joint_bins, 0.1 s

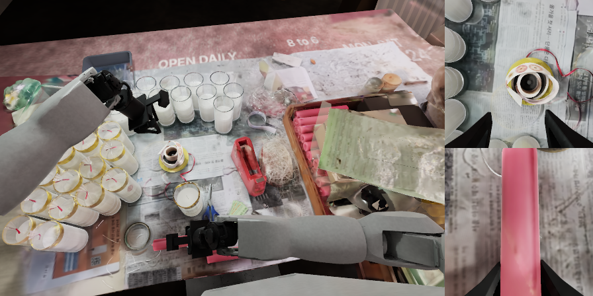R joints -22 -29 82 107 -8 -49 14, 263 142 26, 10 51 -85, 99 -3 9, 34. L joints 49 50 -61 -90 5 34 68, 604 194 210, 3 -37 -93, -100 -9 0, 48. Torso joints -184. Base. Head -10 62. Camera 172 48 802, 47 -8 -88, -16 -99 0

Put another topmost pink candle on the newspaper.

128 129 128 128 128 128 127 133 128 128 128 128 128 128 128 141 128 128 128 128 128 128
